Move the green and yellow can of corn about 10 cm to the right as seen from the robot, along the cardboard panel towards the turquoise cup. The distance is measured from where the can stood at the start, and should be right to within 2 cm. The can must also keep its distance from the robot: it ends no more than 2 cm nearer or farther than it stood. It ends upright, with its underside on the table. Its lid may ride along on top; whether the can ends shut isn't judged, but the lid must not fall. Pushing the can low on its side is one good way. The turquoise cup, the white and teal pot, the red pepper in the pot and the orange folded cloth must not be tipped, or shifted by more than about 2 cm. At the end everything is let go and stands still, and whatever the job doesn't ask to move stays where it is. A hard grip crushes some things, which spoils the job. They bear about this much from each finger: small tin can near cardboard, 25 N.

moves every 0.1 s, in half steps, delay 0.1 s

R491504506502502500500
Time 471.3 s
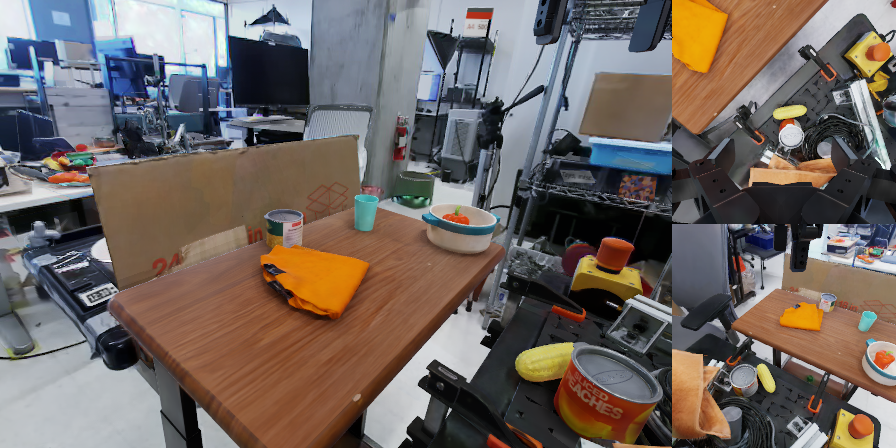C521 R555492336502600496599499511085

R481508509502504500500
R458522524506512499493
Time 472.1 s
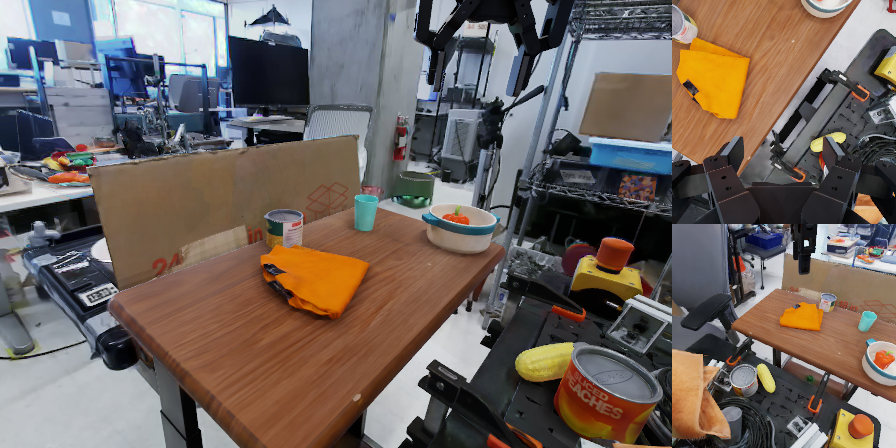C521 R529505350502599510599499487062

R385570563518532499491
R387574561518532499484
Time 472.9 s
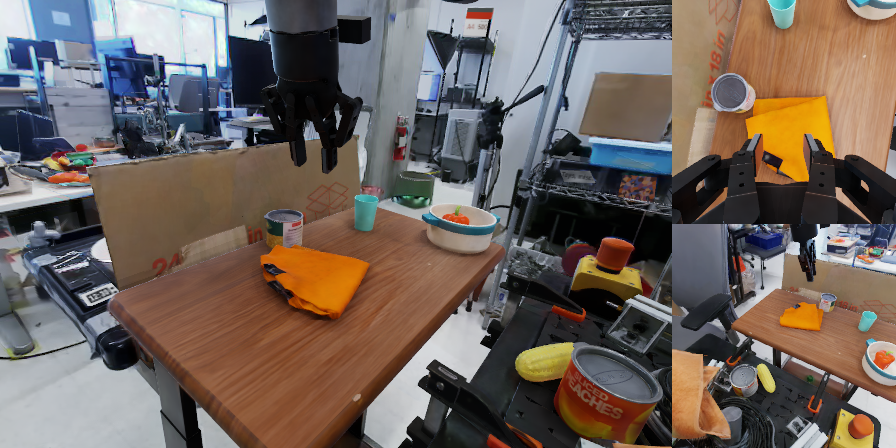C521 R489532374511595530585506448034

R406596552518532499500
R422590542516528499500
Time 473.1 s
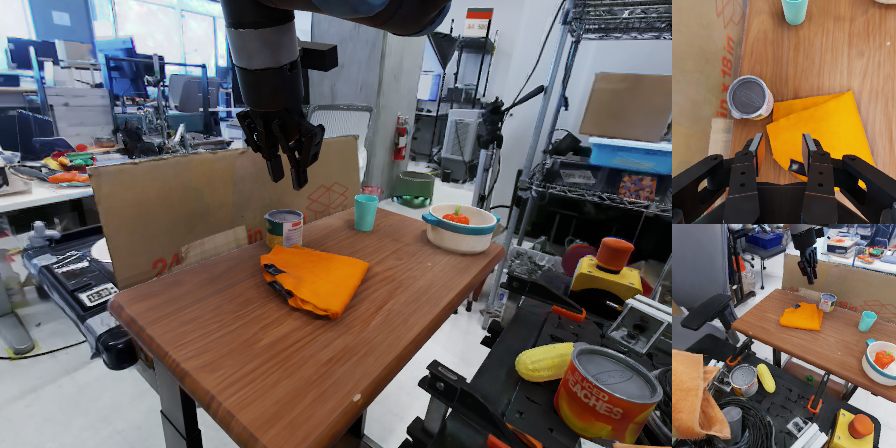C521 R480540378515593534580510440034

R437578534512522500500
R463556519508514499500
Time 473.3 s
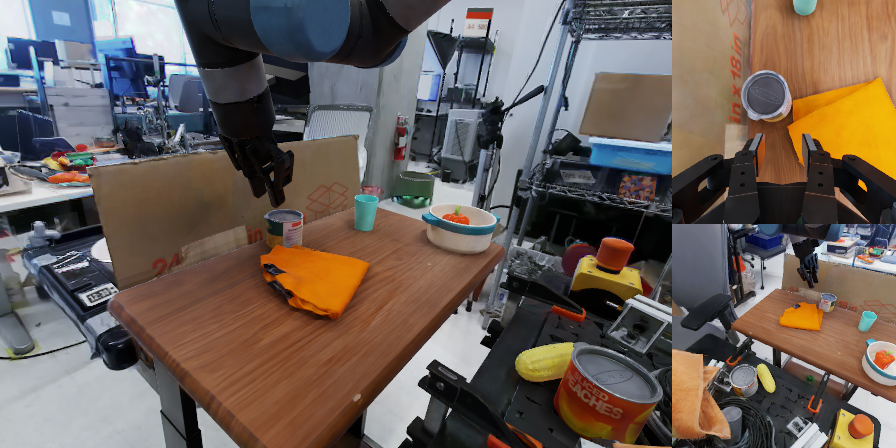C521 R474547382517591537575512435034

R475540511504510499500
R492522503
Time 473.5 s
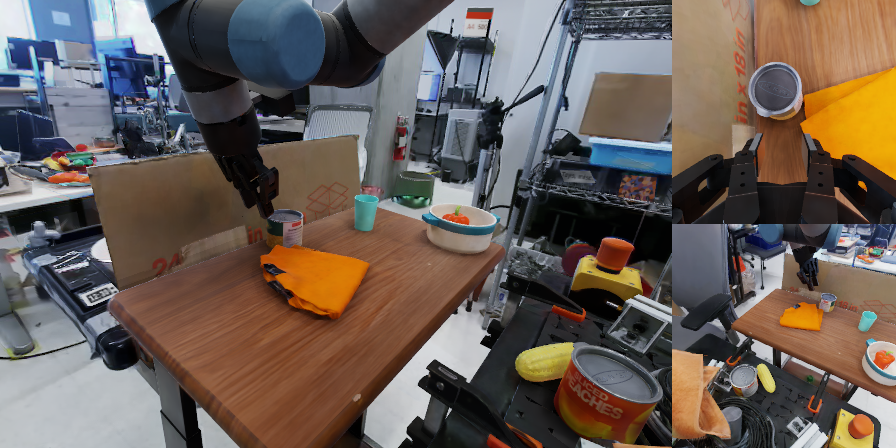C521 R471551383519591538572514432034

R496514501
R502506498
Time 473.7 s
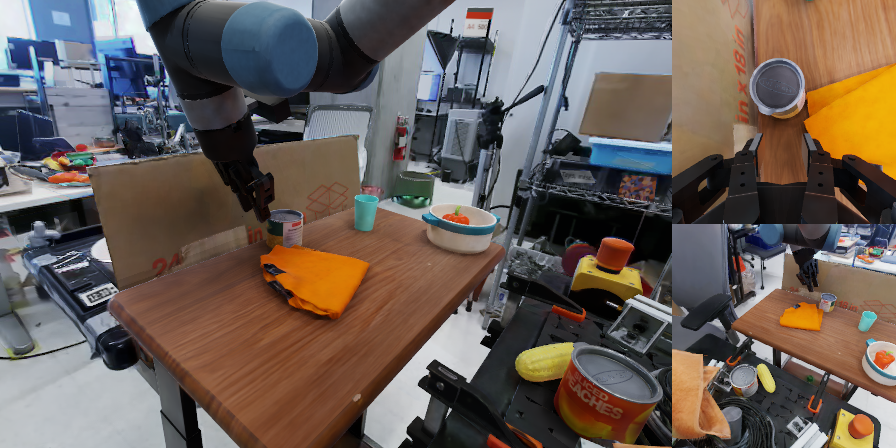C521 R470552384519591538572514432034

R502506498
R504506497
R504506497
R502504498
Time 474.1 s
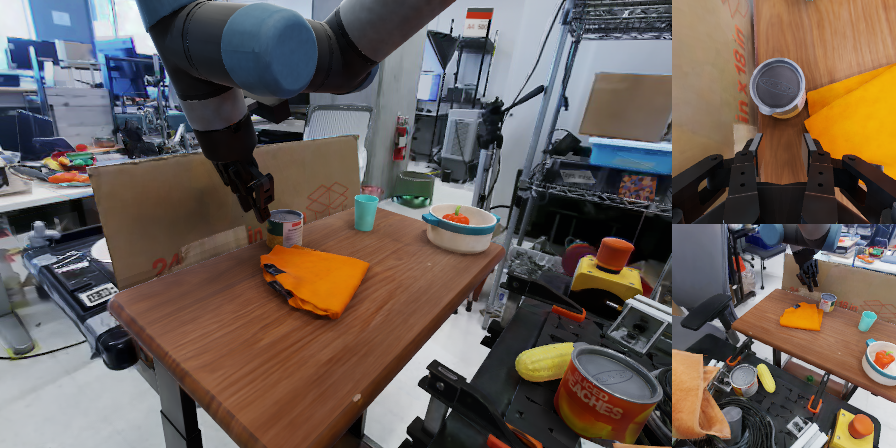C521 R471552384519591538572514432034

R502504498
hold
hold
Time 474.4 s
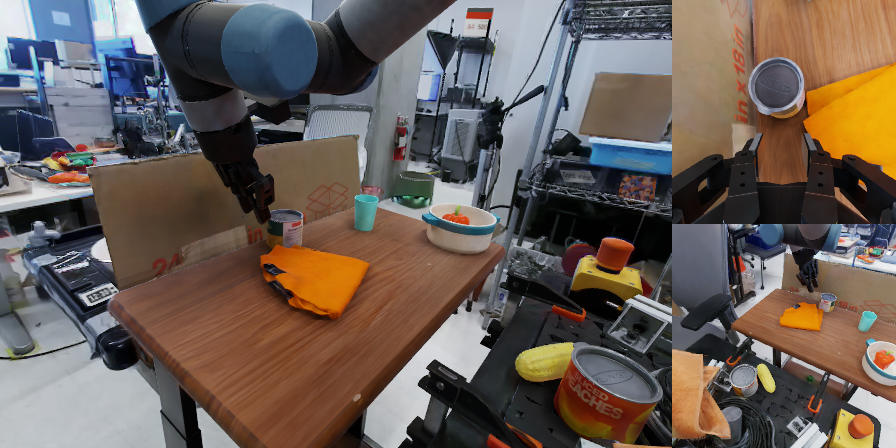C521 R471552383519591538572513432034

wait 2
R498508502
R497514505
